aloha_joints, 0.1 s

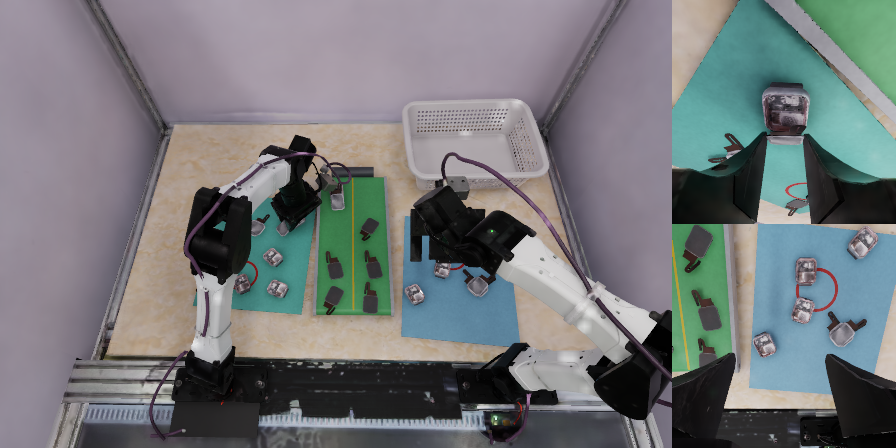R joints 43 70 66 -56 25 35, 238 -161 184, 59 -1 -80, 0 -100 1, 87. L joints -20 125 98 -57 -1 31, 397 181 28, 10 -3 -99, -77 -63 -6, 33. Camera -157 25 954, 51 3 -86, 1 -100 -3
[-0.345, 2.178, 1.716, -0.994, -0.012, 0.536, 0.38, 0.746, 1.229, 1.154, -0.983, 0.441, 0.618, 1.00]

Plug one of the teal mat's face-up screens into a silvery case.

[-0.348, 2.252, 1.713, -0.999, -0.022, 0.536, 0.20, 0.746, 1.229, 1.154, -0.983, 0.441, 0.618, 1.00]
